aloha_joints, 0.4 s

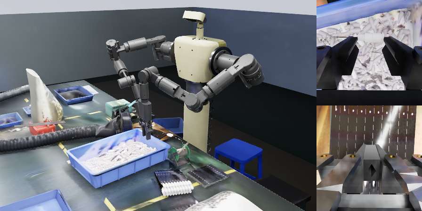R joints -14 68 -19 -97 88 49 -38, 253 -146 32, -13 36 -92, 94 35 1, 0. L joints -139 -110 152 -70 -39 108 116, 410 64 123, -5 -2 -100, 12 99 -2, 34. Camera 1243 1419 878, -52 -78 -34, -83 56 0
[-2.418, -1.924, 2.645, -1.224, -0.673, 1.893, 2.024, 0.44, -0.238, 1.178, -0.333, -1.695, 1.536, 0.859, -0.666, 0.00]

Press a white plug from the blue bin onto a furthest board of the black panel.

[-2.213, -2.011, 2.782, -1.492, -0.589, 1.988, 1.417, 0.40, -0.238, 1.178, -0.333, -1.695, 1.536, 0.859, -0.666, 0.00]
